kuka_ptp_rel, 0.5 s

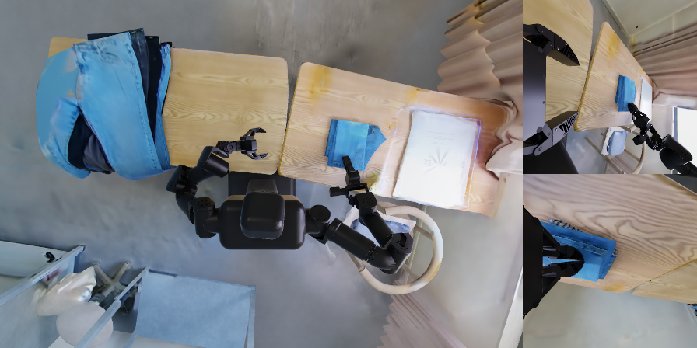R joints 130 -53 -66 -139 26 9 -20, 221 -421 61, 78 15 -61, 60 14 79, 0. L joints -17 33 -31 -147 6 70 -57, 302 -30 135, 6 -80 -59, -100 -7 0, 94. Camera 350 -2 1600, -13 0 -99, 0 -100 0

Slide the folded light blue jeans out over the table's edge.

R: PTP_REL {A1 3.62, A2 3.90, A3 7.96, A4 -2.05, A5 6.98, A6 0.96, A7 -7.23}
